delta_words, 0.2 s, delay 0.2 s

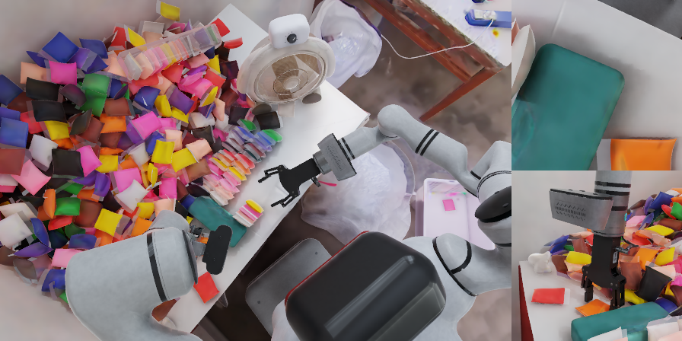R 37 748 147, -83 40 -39, -46 -10 88, 64. L -158 829 13, 0 100 0, -26 0 -97, 58. Camera 849, 0 97 26, 100 0 0

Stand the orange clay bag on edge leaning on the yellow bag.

R right 8 up 11 away 3 tipnear 5 cw 4 tipleft 6 open 1 L right 2 down 4 tipaway 0 open 1
